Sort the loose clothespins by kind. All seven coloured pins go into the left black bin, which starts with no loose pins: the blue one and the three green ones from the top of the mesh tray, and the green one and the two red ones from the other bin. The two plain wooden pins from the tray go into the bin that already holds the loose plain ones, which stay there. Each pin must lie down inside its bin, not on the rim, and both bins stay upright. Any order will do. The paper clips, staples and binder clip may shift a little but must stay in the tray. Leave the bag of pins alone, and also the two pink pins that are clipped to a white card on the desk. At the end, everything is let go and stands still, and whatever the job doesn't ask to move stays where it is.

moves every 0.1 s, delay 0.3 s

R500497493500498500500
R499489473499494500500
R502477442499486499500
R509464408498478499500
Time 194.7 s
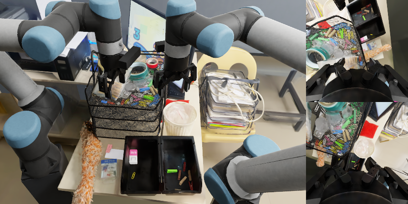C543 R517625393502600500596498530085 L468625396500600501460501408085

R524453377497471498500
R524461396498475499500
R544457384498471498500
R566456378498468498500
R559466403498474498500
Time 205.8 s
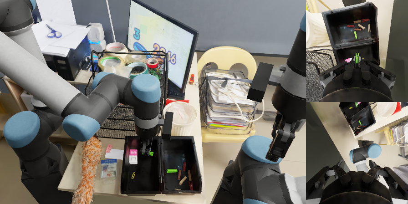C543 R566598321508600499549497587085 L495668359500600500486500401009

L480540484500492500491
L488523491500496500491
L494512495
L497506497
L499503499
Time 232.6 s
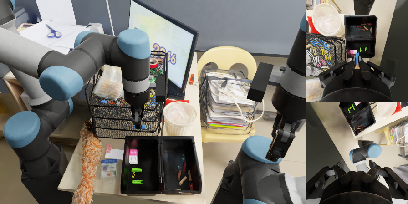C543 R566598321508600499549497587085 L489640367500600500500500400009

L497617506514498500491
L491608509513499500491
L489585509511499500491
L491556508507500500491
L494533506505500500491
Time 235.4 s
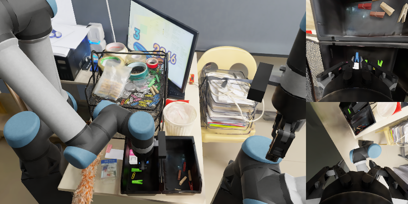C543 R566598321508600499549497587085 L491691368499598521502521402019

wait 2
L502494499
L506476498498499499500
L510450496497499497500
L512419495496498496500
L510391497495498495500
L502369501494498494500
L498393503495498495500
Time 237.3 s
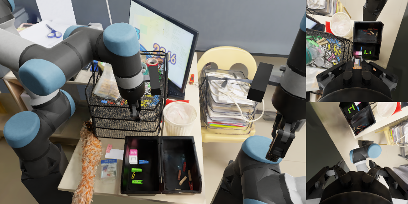C543 R566598321508600499549497587085 L488630371509599512507511401019

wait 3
L506500509501494500500
L518499535501479497500
L531498572503460494500
L540497612504440490500
L534498599504448491500
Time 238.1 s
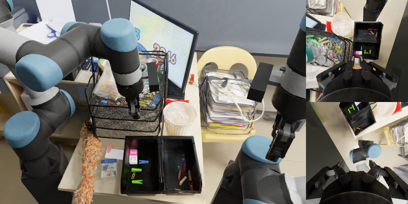C543 R566598321508600499549497587085 L487628372509599512509511401019

L530499619505441489500
L521500622505442489500
L513500610505449491500
L507501582504463493500
L503501553502477496500
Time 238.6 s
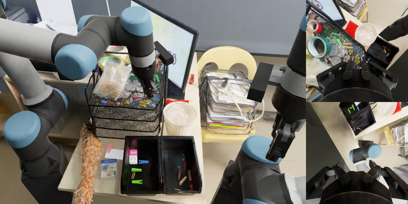C543 R566598321508600499549497587085 L497627399510598520557511418019

L502501529501488498500
L502501514501494499500
L502501507
L501501503
L501501502
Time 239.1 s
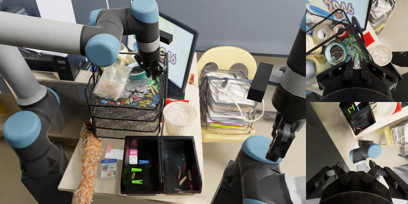C543 R566598321508600499549497587085 L499627422508596526583508445019

hold
hold
hold
hold
hold
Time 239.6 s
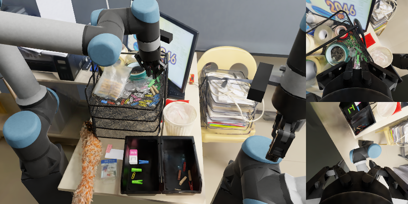C543 R566598321508600499549497587085 L499627423507596527584508446019

L500504498500504500500
L500508497500507500500
L500512498500506500500
L500514499500505500500
L500515500
L500515500
L500514500
L499511500
L499508500
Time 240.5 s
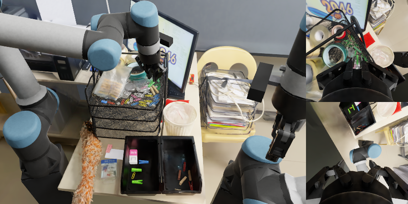C543 R566598321508600499549497587085 L499630423509596527581509442019

L499505500
L499503500
L499502500
hold
hold
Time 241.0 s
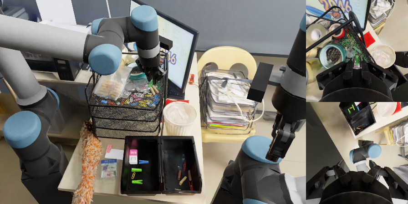C543 R566598321508600499549497587085 L500633423509596527581509442019

hold
hold
L500500500500500500481
L500500500500500500481
L500500500500500500481
hold
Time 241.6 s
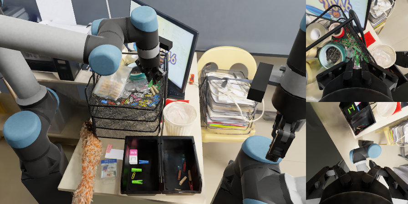C543 R566598321508600499549497587085 L499634423509596526581509442019

L500500500500500500493
L500500500500500500493
L500500500500500500493
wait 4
L500494499
L500488499
L500482498
L499477497
L499479497
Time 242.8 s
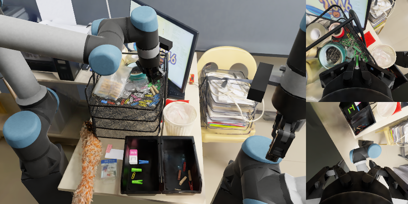C543 R566598321508600499549497587085 L499634423509596526581509442007

L500483498
L500488498
L500492499
L500494499
L500496499
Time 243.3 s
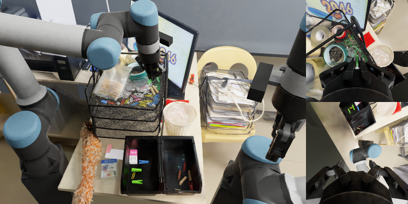C543 R566598321508600499549497587085 L499629422508596526581509442007

L500496499
L500497499
L500498499
hold
hold
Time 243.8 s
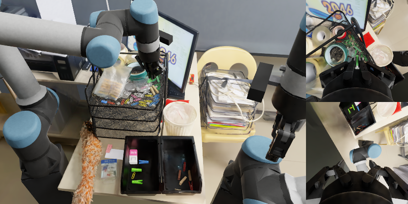C543 R566598321508600499549497587085 L499628422508596526581509442007

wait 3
L501499488500506500493
L501496457500522500493
L497494415501543499493
L488494378502563498493
L488495394502555498493
L478498385502563497493
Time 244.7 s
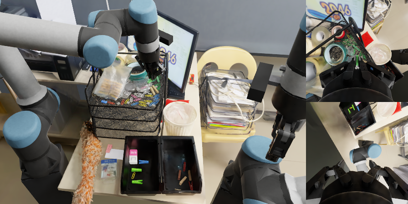C543 R566598321508600499549497587085 L499627418511596526577509437007

L472500392502562497493
L472502408502554497493
L477502434502540498493
L484503459501525498493
L491502478501514499493
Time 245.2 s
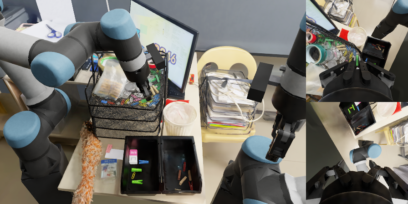C543 R566598321508600499549497587085 L495625385526595516527509404007

L495502489500507500493
L498502495500503500493
L499502498
hold
hold
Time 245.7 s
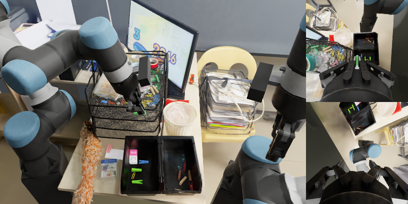C543 R566598321508600499549497587085 L491625372532594510500510401007

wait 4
L503508498500500501493
L509532492499499505493
L515567485498499510493
L517606480496498515493
L513638479494498519493
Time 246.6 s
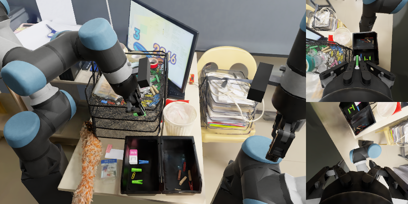C543 R566598321508600499549497587085 L491627371531595509499510400007

L508616484495498516493
L497625488495498517493
L486624493495497517493
L478619497495497517493
L477598499495497514493
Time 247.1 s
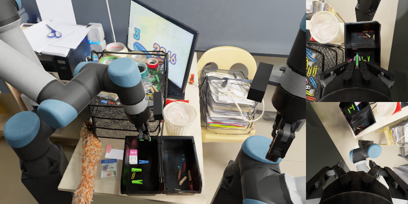C543 R566598321508600499549497587085 L495655366517598506500506400007

L481568501496498510493
L487541501498499506493
L493521501499500504493
L496510500
L498505500
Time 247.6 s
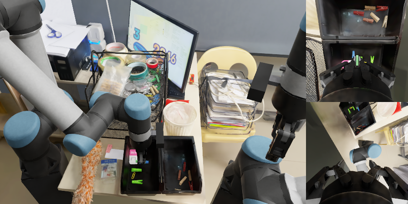C543 R566598321508600499549497587085 L490686365502600501502501400007

L499503500
hold
hold
hold
hold
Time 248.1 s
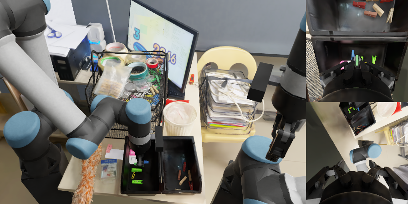C543 R566598321508600499549497587085 L489690365500600500502500400007

hold
L500497500500500499514
L500496500500500499509
L500496500500500499509
L500497500500500500509
L500498500
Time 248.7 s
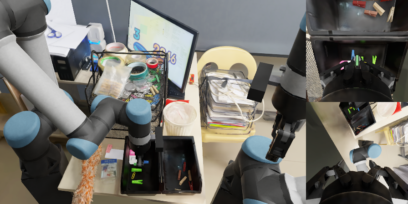C543 R566598321508600499549497587085 L489691365500600500502500400007

hold
hold
hold
hold
hold
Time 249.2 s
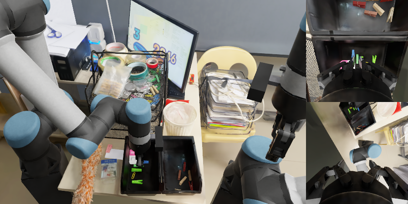C543 R566598321508600499549497587085 L489690365499600500502500400016

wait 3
L501496500500501500500
L505486499500506500500
L509471497500513499500
L513452496500521499500
L514433496500529499500
L513415497500535499500
L508400499500540499500
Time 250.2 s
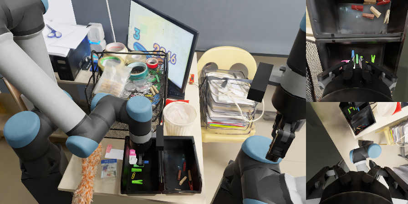C543 R566598321508600499549497587085 L490687364500600500497500400016

L501391503500543499500
L493386506500543499500
L485389509500542499500
L479398511500538499500
L477413511500532500500
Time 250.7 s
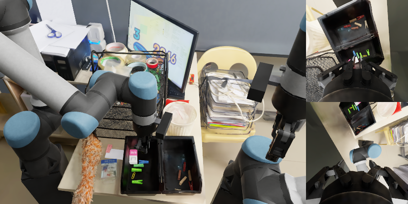C543 R566598321508600499549497587085 L493661363501600500462500408016

L480435510500524500500
L485458507500516500500
L491476505500509500500
L495488503500505500500
L498494501
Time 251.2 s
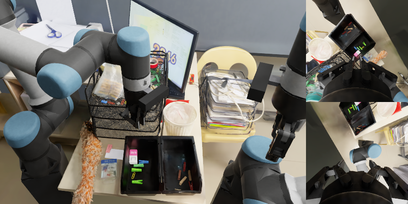C543 R566598321508600499549497587085 L488633366501600499431500428016

L499497501
hold
hold
hold
hold
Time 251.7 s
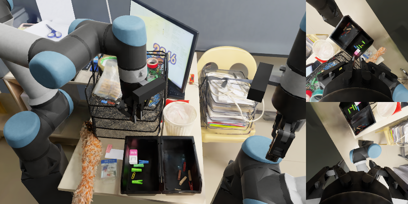C543 R566598321508600499549497587085 L487628367501600499426501432016

hold
L502501502
L506500510500502500500
L512500523500505500500
L519499538500508500500
L524499554499511499500
L528499569499513499500
L528499582499515498500
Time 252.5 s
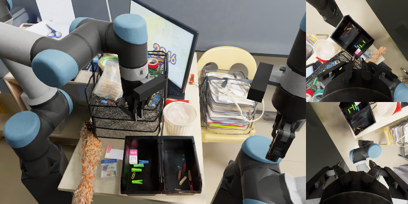C543 R566598321508600499549497587085 L488628370501600499425500434016

L526500591499516498500
L522501596499517498500
L517502596499516498500
L511503590499515498500
L507503578500512498500
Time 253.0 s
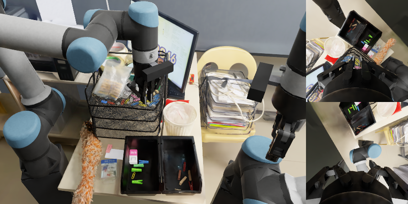C543 R566598321508600499549497587085 L495627390502600498417501445016

L504503560500509499500
L502502539500506499500
L501502523500504500500
L501502512
L501502506
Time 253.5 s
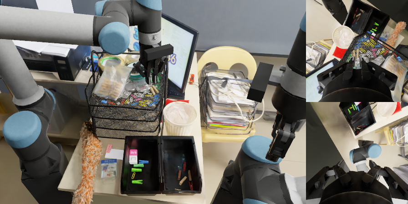C543 R566598321508600499549497587085 L498628415504600497410502457016

L501502502
L501502501
hold
hold
hold
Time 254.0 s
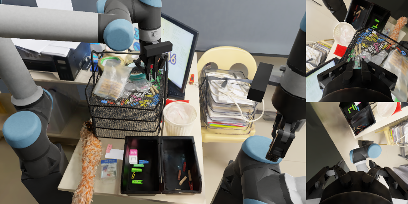C543 R566598321508600499549497587085 L498628420504600497409502459016

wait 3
L500505500
L501509499
L500514499
L500516499
L500517499
L500516499
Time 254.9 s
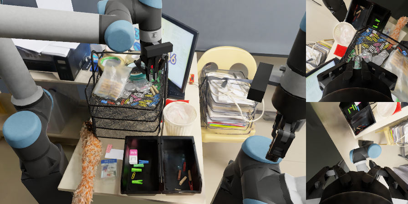C543 R566598321508600499549497587085 L499629420504600497409502460016

L500514500
L499511500
L499508500
L499505499
L499503499
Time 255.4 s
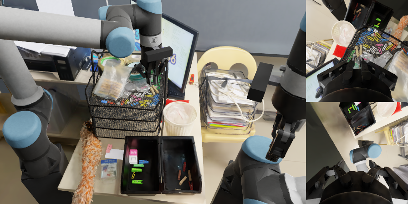C543 R566598321508600499549497587085 L499633420504600497409502459016

L499502499
L499502500
hold
hold
L500500500500501500484
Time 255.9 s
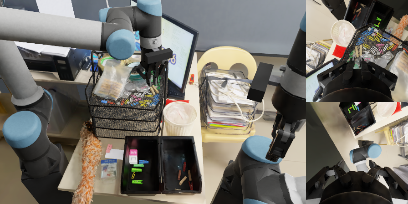C543 R566598321508600499549497587085 L499634420504600497409502459016

L500500500500501500484
L500499500500501499484
hold
L500499500500500500493
L500499500500500500493
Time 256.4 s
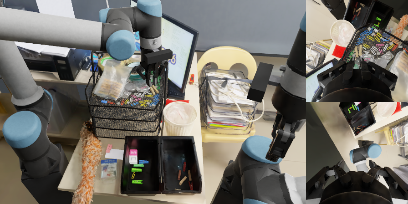C543 R566598321508600499549497587085 L499635420504600497408502460012

L500499500500500500493
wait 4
L500494500
L499488500
L499482500
L499478500
L500480500
L500485500
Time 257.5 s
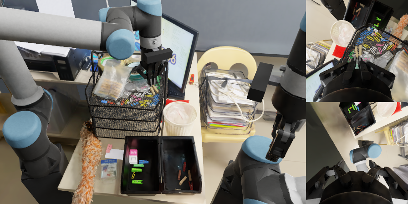C543 R566598321508600499549497587085 L499634420504600497408502460007

L500490501
L500494501
L500497501
hold
hold
